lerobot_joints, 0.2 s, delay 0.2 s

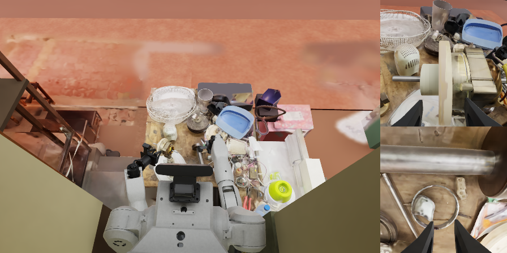R joints -19 -1 9 61 79 12 75, 612 -128 79, 6 19 -98, 96 28 11, 22. L joints -18 -2 14 -124 -8 44 47, 477 202 354, 76 -48 -44, -43 -88 22, 44. Camera -106 -38 1623, 51 3 -86, 2 -100 -2
{"right_j1.pos": -19.0, "right_j2.pos": -0.5, "right_j3.pos": 8.8, "right_j4.pos": 61.3, "right_j5.pos": 79.0, "right_j6.pos": 11.8, "right_j7.pos": 75.1, "right_grip.pos": 25, "left_j1.pos": -18.1, "left_j2.pos": -2.1, "left_j3.pos": 13.9, "left_j4.pos": -124.0, "left_j5.pos": -8.1, "left_j6.pos": 44.0, "left_j7.pos": 46.6, "left_grip.pos": 49}

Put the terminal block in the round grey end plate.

{"right_j1.pos": -20.8, "right_j2.pos": -1.3, "right_j3.pos": 11.3, "right_j4.pos": 58.3, "right_j5.pos": 74.4, "right_j6.pos": 14.1, "right_j7.pos": 71.9, "right_grip.pos": 24, "left_j1.pos": -18.1, "left_j2.pos": -2.1, "left_j3.pos": 13.9, "left_j4.pos": -124.0, "left_j5.pos": -8.1, "left_j6.pos": 44.0, "left_j7.pos": 46.6, "left_grip.pos": 49}
